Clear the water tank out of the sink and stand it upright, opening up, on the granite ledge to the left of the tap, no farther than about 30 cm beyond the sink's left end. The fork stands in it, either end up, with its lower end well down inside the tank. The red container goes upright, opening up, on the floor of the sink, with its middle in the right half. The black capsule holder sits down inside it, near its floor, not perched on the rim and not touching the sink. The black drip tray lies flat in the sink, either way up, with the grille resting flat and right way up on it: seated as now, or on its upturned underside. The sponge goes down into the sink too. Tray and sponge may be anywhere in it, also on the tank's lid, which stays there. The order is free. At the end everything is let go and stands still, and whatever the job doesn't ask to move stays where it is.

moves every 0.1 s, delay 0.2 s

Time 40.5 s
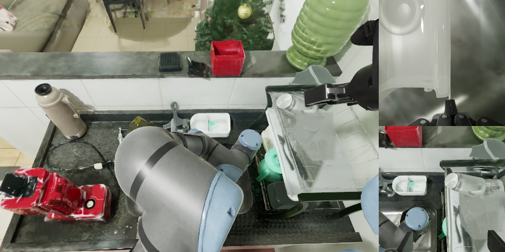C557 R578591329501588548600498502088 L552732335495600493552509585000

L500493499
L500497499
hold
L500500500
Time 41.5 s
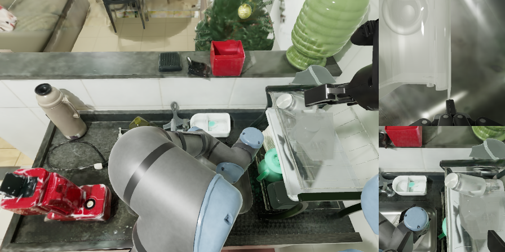C557 R578591329501588548600498502088 L552730335495600493552509585000

L488497483501500498538
L488497482501500497528
L487497482501500497513
L487497482501500497500
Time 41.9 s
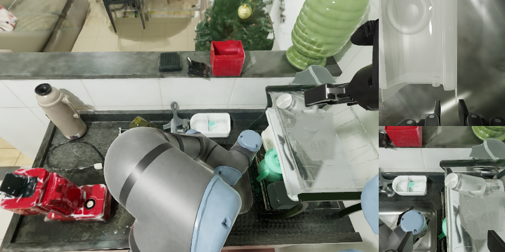C557 R578591329501588548600498502088 L550729331496600493552508585038

L486497481501500497500
L486497481502500497500
L487497482
L487497482
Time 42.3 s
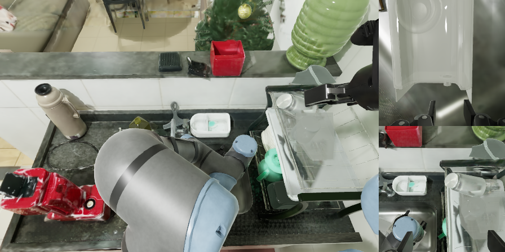C557 R578591329501588548600498502088 L547729326499600494552506585038

L487497482501500498500
L487497483
L488497484501500497500
L489497485
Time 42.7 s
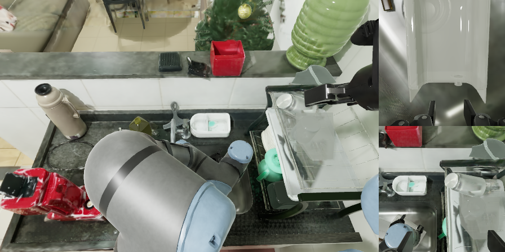C557 R578591329501588548600498502088 L544728322500600495552504585038

L490498487
L492498489
L493498490501500498500
L493498491
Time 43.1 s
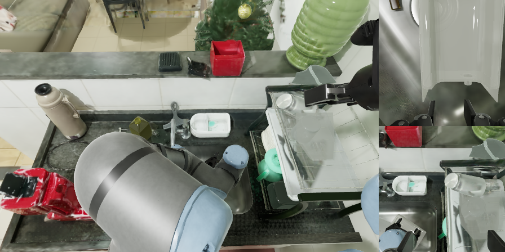C557 R578591329501588548600498502088 L541727318502600496552503585038

L493499492
L494499493
L494499493
L495499494
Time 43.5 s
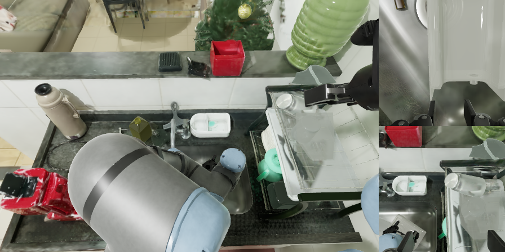C557 R578591329501588548600498502088 L540727316503600496552501585038

L495499494501500499500
L496499495
L496499496
L497499496
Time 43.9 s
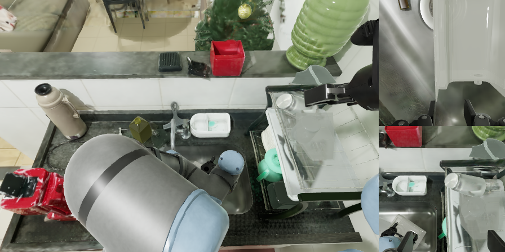C557 R578591329501588548600498502088 L538727314504600497553501585038

L497499497
L497499497
L497499497
L497499497500500499500
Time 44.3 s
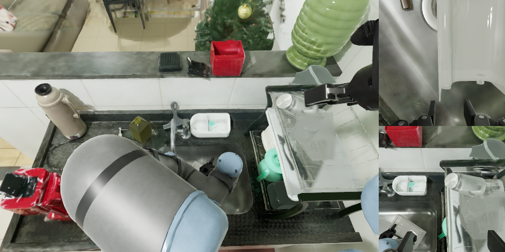C557 R578591329501588548600498502088 L538727313504600497553500585038

L497499497
L497499497
L497499497
L497499497
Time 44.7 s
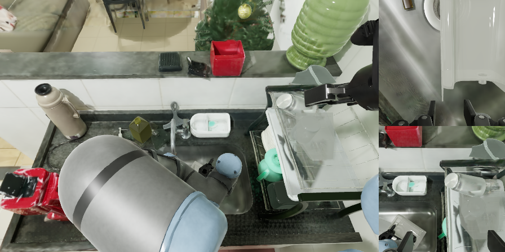C557 R578591329501588548600498502088 L537727312505600497553500585038

L498499497
L498499498501500499500
L498500498
hold
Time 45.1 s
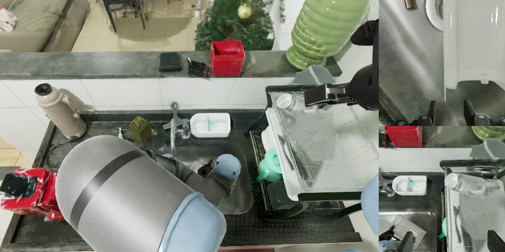C557 R578591329501588548600498502088 L537726311505600497553500585038

hold
hold
hold
hold
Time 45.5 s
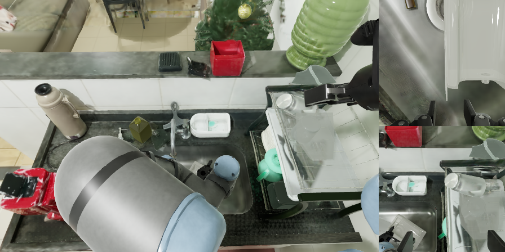C557 R578591329501588548600498502088 L536727311506600498553499585038

hold
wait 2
L501505500500499500492
L501510499500499500492
L502515499500499500492
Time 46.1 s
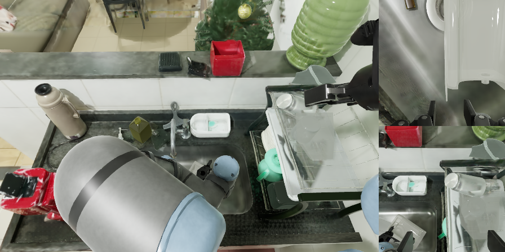C557 R578591329501588548600498502088 L536726311506600498553499585038

L502515498
L502515498
L502515499
L501514499
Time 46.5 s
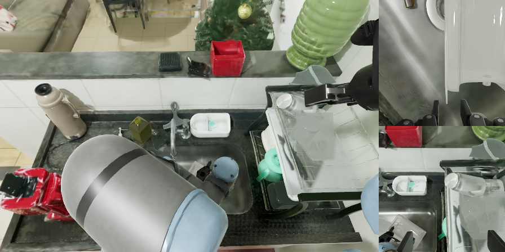C557 R578591329501588548600498502088 L536729311506600498552499586030

L501514499
L501514499
L501513499
L501512499
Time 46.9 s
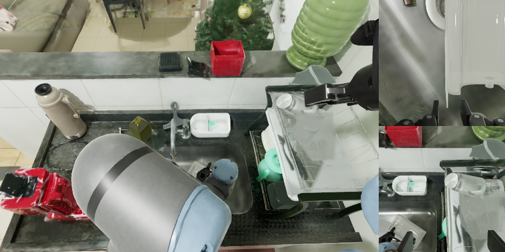C557 R578591329501588548600498502088 L536732311506600498552499586030

L501511500
L501510500
L501510500
L501509499
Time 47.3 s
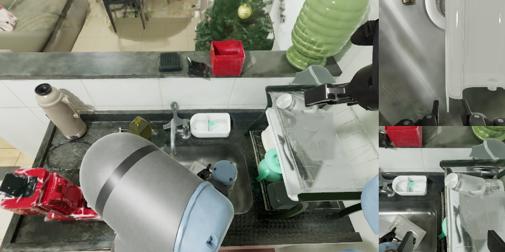C557 R578591329501588548600498502088 L536735311506600498552499586030

L501508499
L500508499
L501507499
L501506499
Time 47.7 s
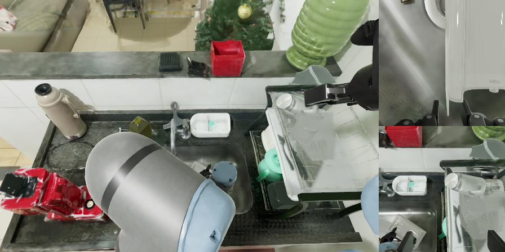C557 R578591329501588548600498502088 L537737311506600498552499586030

L501506500
L501506500
L501506500
L500506499
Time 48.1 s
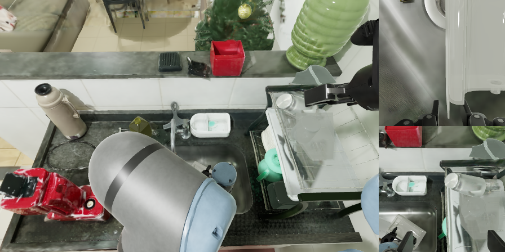C557 R578591329501588548600498502088 L537738311506600498552499586030

L500505499
L500505499
L500505499
L500506499
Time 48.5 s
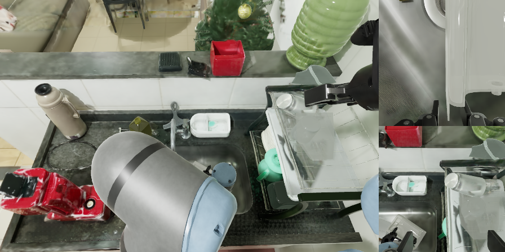C557 R578591329501588548600498502088 L537739311506600498552498586030

L501506499
L501505500
L501504500
L501503500
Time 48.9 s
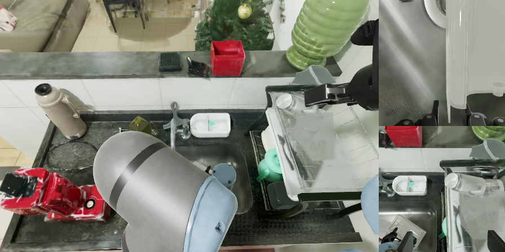C557 R578591329501588548600498502088 L536740311506600498552499586030

L501502500
hold
hold
hold
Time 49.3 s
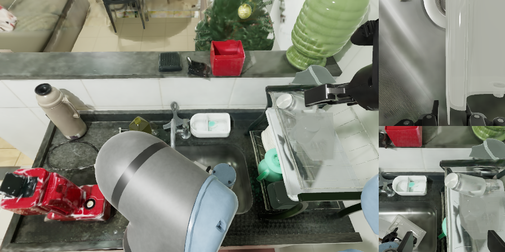C557 R578591329501588548600498502088 L537740311506600498552499586030

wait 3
L498500500
L498500500
L498500501
L498500500
L498500501500500500470
L498500501500499500470
L499500501500499500470
L499500500
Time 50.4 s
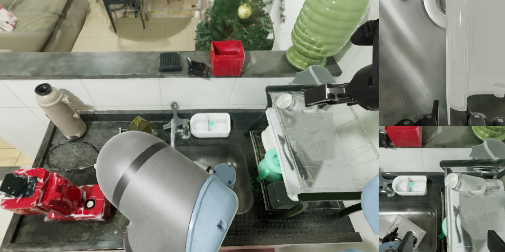C557 R578591329501588548600498502088 L537741311506600498552499585030

L499500500500500500480
L500500500500500500495
hold
hold
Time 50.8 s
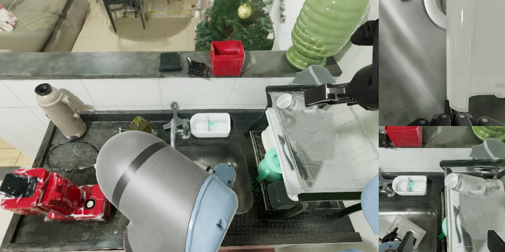C557 R578591329501588548600498502088 L536741311506600498551499586003

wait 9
L500498500
L500496500
L500495500
L500494500
L500493500
L501493500
L501494501
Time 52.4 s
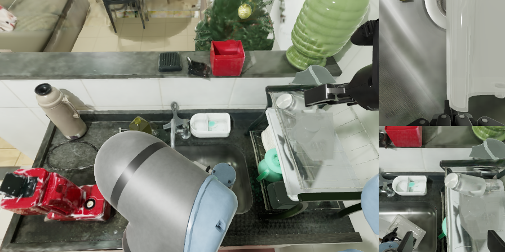C557 R578591329501588548600498502088 L536740311506600498552499586003

L501495501
L501497501
L501498500
hold
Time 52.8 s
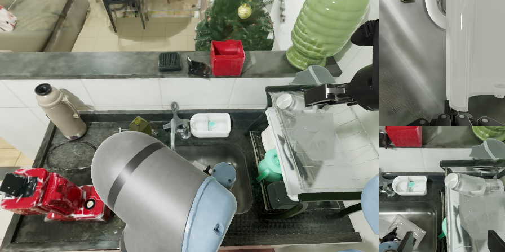C557 R578591329501588548600498502088 L536739311506600497552499586003

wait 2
L500493500
L500487500
L500482500
L500483500
L500481500
L500480500
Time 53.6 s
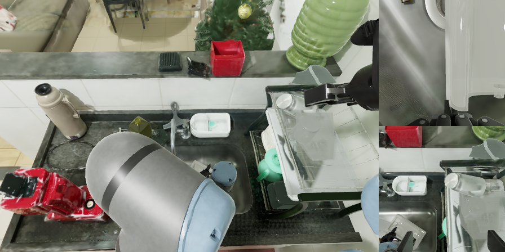C557 R578591329501588548600498502088 L536735311506600498551499586003

L500478500
L500481500
L500486500
L500491499
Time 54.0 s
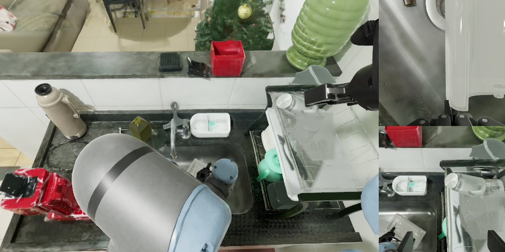C557 R578591329501588548600498502088 L536730311506600498551499586003

L499496499
L499498499
hold
hold
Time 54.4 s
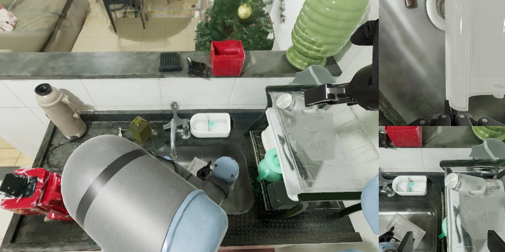C557 R578591329501588548600498502088 L536728311506600498551499586003

hold
L500494501501501500496
L501476505505504499497
L501448510512507498496
L500416514519512497497
L497386515526515496496
L491361512532518496496
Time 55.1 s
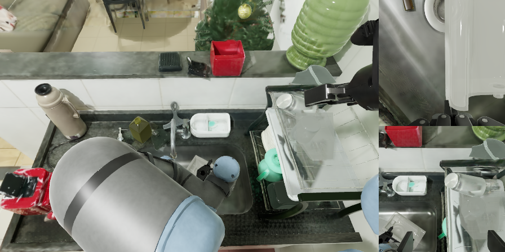C557 R578591329501588548600498502088 L536721312507600503555494584003

L491386507527514497496
L485377501530514497497
L478372494532514497496
L481398494525511498497
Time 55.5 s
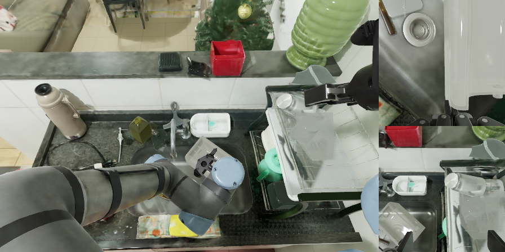C557 R578591329501588548600498502088 L535691315512596525564473572003

L474391488527511498496
L469393483528510499496
L465395480528510499496
L465405479526508499496
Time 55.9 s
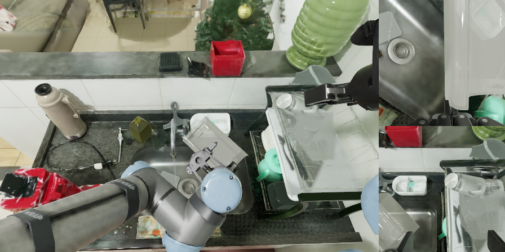C557 R578591329501588548600498502088 L529664313517588545570457557003

L471427482521506499496
L479452487514504499496
L487472492508502500496
L493486496504501500496
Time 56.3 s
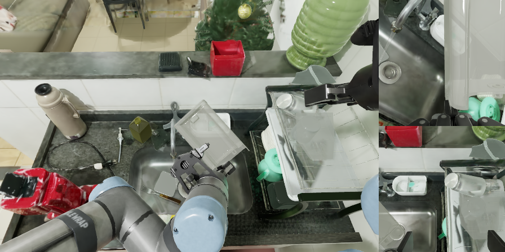C557 R578591329501588548600498502088 L522643309521577561573446542003

L497493498
L499497499
hold
hold
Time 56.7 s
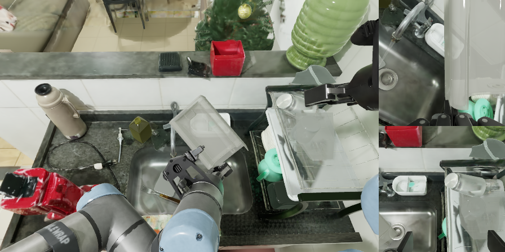C557 R578591329501588548600498502088 L520639308522575563573445540003

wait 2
L501500504
L501497515503501500496
L502494532505501501496
L502489553509502501496
L499486575512502503496
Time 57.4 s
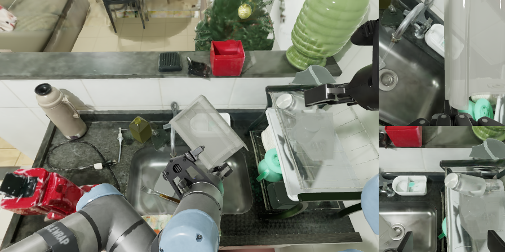C557 R578591329501588548600498502088 L520639309522574564574445539003

L494483596516502504496
L485481616520502506496
L473481631523501509496
L475485605519501508496
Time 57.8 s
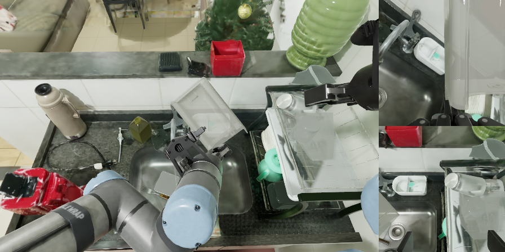C557 R578591329501588548600498502088 L520636327521567571576443532003

L463487613520500511496
L449489619522499513496
L456492595518499511496
L439494605521498515496
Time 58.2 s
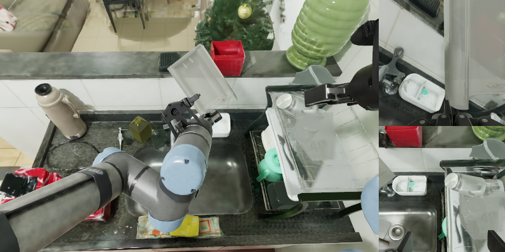C557 R578591329501588548600498502088 L513632355517556581581445521003

L423497608522496518496
L435498586518497515496
L418501590520495519496
L404504589521494522496
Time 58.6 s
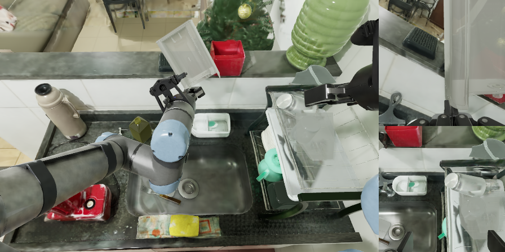C557 R578591329501588548600498502088 L498631380509542590587452514003

L420504569517494518496
L406508568518493521496
L397511562518491524496
L386515558518490527496
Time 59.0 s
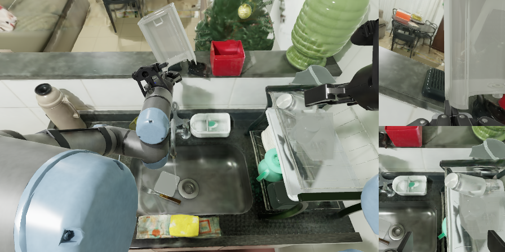C557 R578591329501588548600498502088 L478631399499529596593465511003

L408513543514491522496
L407514535513491522496
L412515526511490521496
L415515520510490520496
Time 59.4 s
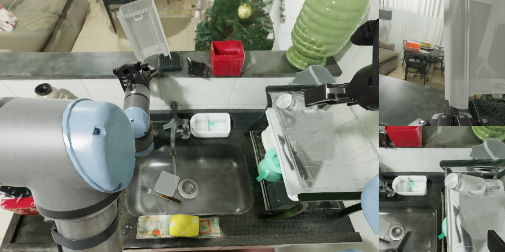C557 R578591329501588548600498502088 L454634412488514598597482515003

L425515515509491518496
L442512510507493514496
L461508506505496509496
L477505503503497505496
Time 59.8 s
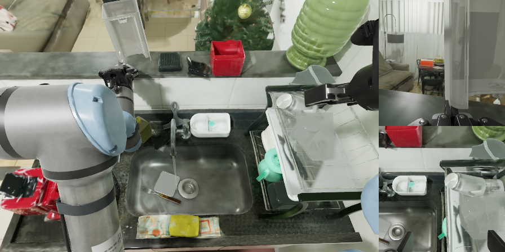C557 R578591329501588548600498502088 L435637417479503598598496521003

L488503501501499503496
L494502501
L496501501
L498501501
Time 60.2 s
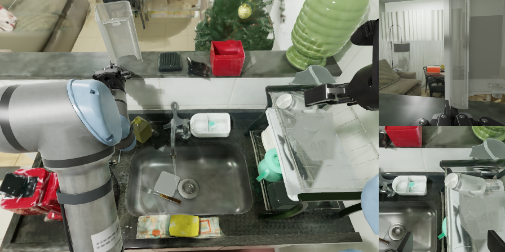C557 R578591329501588548600498502088 L430639417477500597597500523003

hold
hold
hold
hold
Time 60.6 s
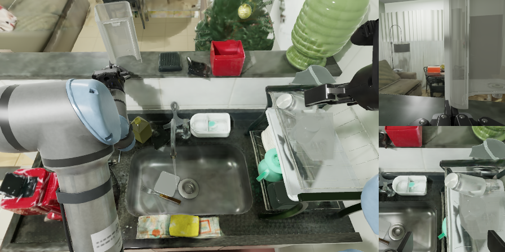C557 R578591329501588548600498502088 L430639418477500597597501523003

hold
L500503500
L500505501
L500507501
L500508501
L500507501
L500507501
L500507501
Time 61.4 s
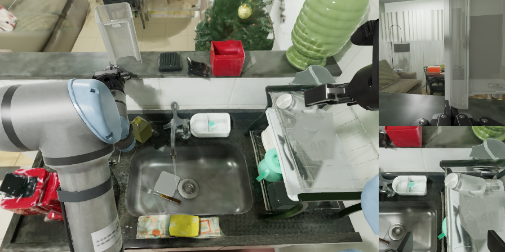C557 R578591329501588548600498502088 L429641418477500597597501523003

L500507501
L500506501
L500506501
L500505501
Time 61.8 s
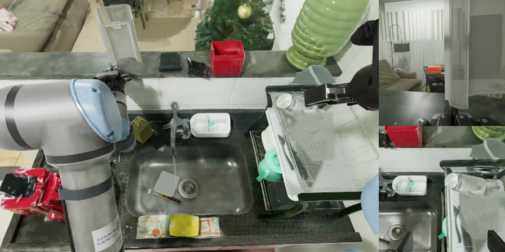C557 R578591329501588548600498502088 L429642418477500597597501523003

L500505501
L500504501
L500504501
L500504500
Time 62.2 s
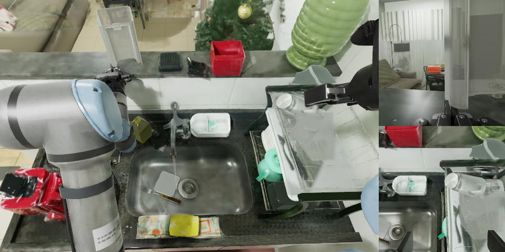C557 R578591329501588548600498502088 L429643418477500597597501523003

L500504500
L500504500
L500503500
L500503500
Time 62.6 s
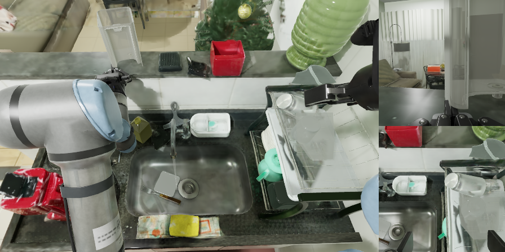C557 R578591329501588548600498502088 L429644418477500597597501523003

L500503500
L500504500
L500504500
L500504500
